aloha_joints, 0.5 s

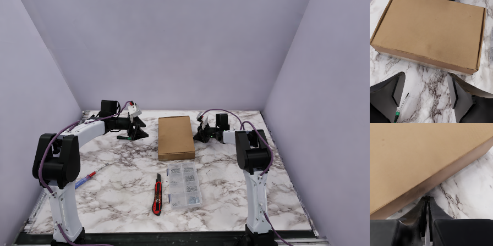R joints 7 134 87 9 -48 -30, 537 -132 29, 43 80 -42, 87 -49 -2, 0. L joints -6 119 89 -11 58 36, 491 126 141, 30 -88 -37, -95 -32 1, 61. Camera -126 -44 816, 70 -3 -71, -2 -100 2
[-0.107, 2.077, 1.552, -0.196, 1.009, 0.635, 0.76, 0.114, 2.337, 1.526, 0.149, -0.840, -0.527, 0.00]

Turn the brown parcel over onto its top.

[-0.088, 2.157, 1.612, -0.242, 1.132, 0.723, 0.75, 0.114, 2.337, 1.526, 0.149, -0.840, -0.527, 0.00]
